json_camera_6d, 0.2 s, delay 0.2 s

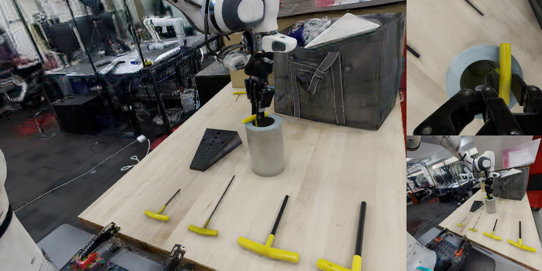R 154 -60 758, 7 89 44, -23 -41 88, 28. Camera 505, -20 -86 -47
{"arm": {"position": [0.154, -0.060, 0.758], "rotation": [-0.969, 0.167, -0.180, -0.235, -0.414, 0.880], "gripper": 0.028}}

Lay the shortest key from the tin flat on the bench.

{"arm": {"position": [0.163, -0.057, 0.766], "rotation": [-0.964, 0.196, -0.177, -0.245, -0.412, 0.877], "gripper": 0.020}}
